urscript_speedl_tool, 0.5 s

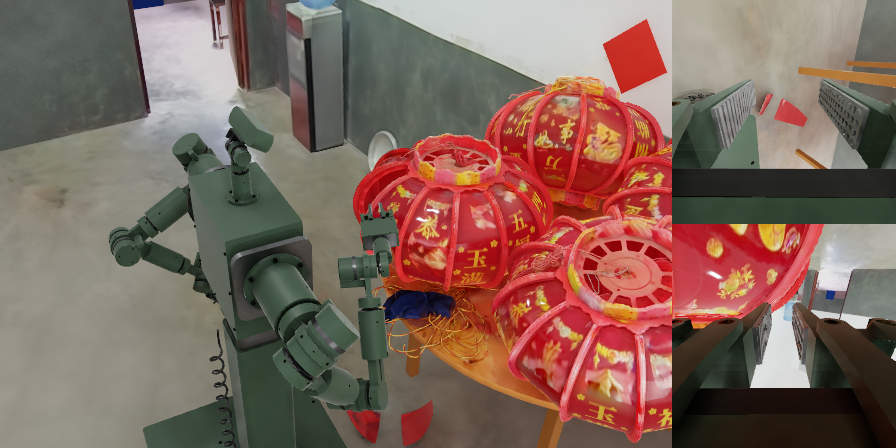R 112 959 1478, 0 18 98, -99 15 -3, 20. L -218 1535 1620, 61 74 29, 65 -67 34, 60. Base. Head 0 34. Camera 1298, 0 56 83, 100 0 0

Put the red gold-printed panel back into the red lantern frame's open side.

speedl(in_tool([0.000, 0.000, 0.000, 0.00, 0.00, 0.00]), a=5) # right
rq_move(195) # right
speedl(in_tool([0.010, -0.056, 0.008, 0.12, 0.03, 0.00]), a=5) # left
rq_move(78) # left
set_base([0.000, 0.000, 0.000])
set_head([0.00, 0.00])
